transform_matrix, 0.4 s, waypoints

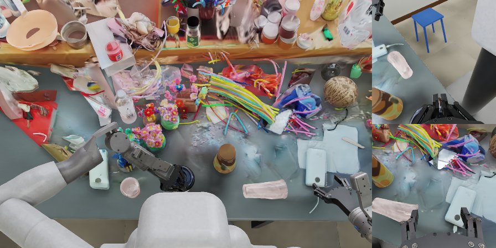R 252 -438 215, 75 30 -59, 36 -93 -3, 72. L 228 11 237, -41 -77 -49, -86 50 -6, 5. Camera 21 5 1315, 36 0 -93, 1 -100 0
right matrix: 0.554 0.357 0.752 0.252 0.190 -0.934 0.304 -0.438 0.811 -0.026 -0.585 0.215; gripper: 0.072
left matrix: -0.294 -0.862 -0.414 0.228 -0.395 0.504 -0.768 0.011 0.870 -0.062 -0.489 0.237; gripper: 0.005

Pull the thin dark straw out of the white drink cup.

left matrix: -0.299 -0.859 -0.414 0.214 -0.393 0.507 -0.767 0.006 0.870 -0.067 -0.489 0.401; gripper: 0.001
